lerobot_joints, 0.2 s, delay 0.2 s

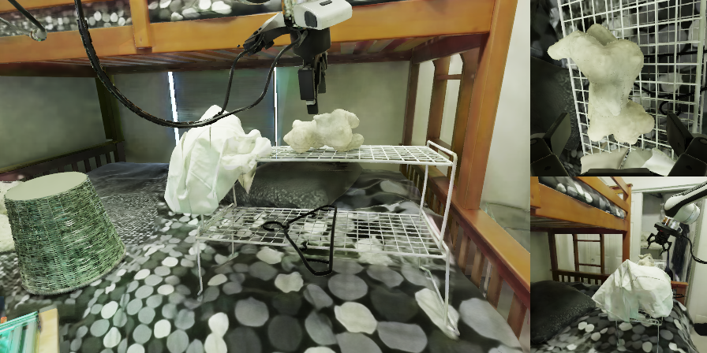R joints -1 3 -3 -101 18 125 42, 675 8 492, 35 23 -91, -73 -54 -42, 88. Camera 213 -501 538, 51 81 -29, 84 -54 -4
{"j1.pos": -1.4, "j2.pos": 3.5, "j3.pos": -2.6, "j4.pos": -101.2, "j5.pos": 18.2, "j6.pos": 124.9, "j7.pos": 41.7, "grip.pos": 99}

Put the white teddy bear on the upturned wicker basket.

{"j1.pos": -1.0, "j2.pos": 6.1, "j3.pos": -1.8, "j4.pos": -102.6, "j5.pos": 18.7, "j6.pos": 129.2, "j7.pos": 41.6, "grip.pos": 99}
